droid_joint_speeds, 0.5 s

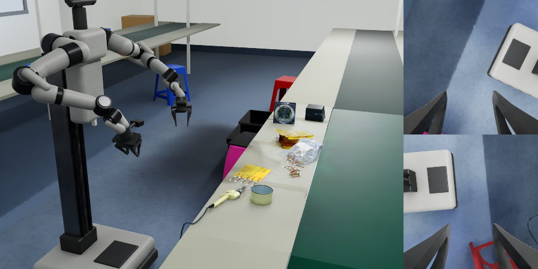R joints 6 80 -19 -138 3 29 -51, 367 -188 124, 3 41 -91, 100 -9 -1, 49. L joints 21 79 4 -136 17 37 -45, 397 245 115, 18 -38 -91, -91 -42 -1, 53. Torso joints 708. Base. Camera 1246 -1645 818, -34 87 -34, 93 37 0

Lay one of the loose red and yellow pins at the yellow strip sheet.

[0.00, 0.00, 0.00, 0.00, 0.00, 0.00, 0.00, 0.45, 0.00, 0.00, 0.00, 0.00, 0.00, 0.00, 0.00, 0.40, 0.000, 0.050, 0.009, -0.025]
